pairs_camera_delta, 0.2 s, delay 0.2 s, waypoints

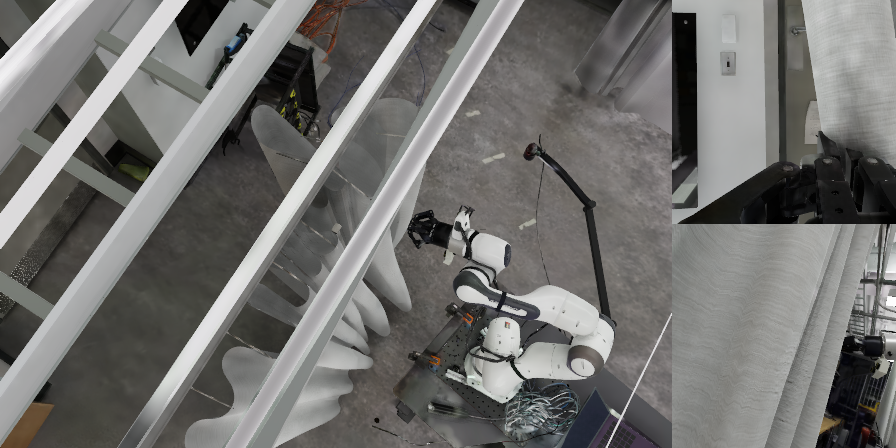R 210 -6 2319, -87 -29 39, -41 88 -26, 7. Camera 2854, 0 -27 -96

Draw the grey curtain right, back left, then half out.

position x=+57 y=-78 z=+53 rotation rx=-1.0 ry=+3.3 rz=+1.1 grip=-7
